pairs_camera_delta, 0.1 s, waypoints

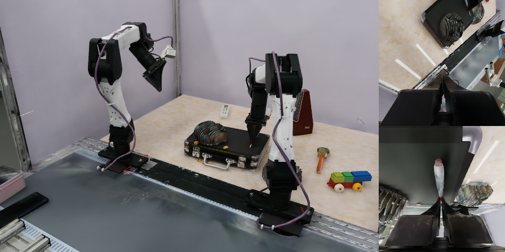R 244 57 1264, -3 92 38, 91 18 -38, 4. L -115 -153 1303, 66 72 21, 36 -5 -93, 0. Camera 670, 0 -91 -42

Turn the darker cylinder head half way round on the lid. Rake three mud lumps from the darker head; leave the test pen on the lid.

R: position x=+0 y=+3 z=-3 rotation rx=-1.0 ry=+0.3 rz=-0.1 grip=-4 | L: position x=+0 y=+0 z=+1 rotation rx=+0.3 ry=-0.1 rz=+0.0
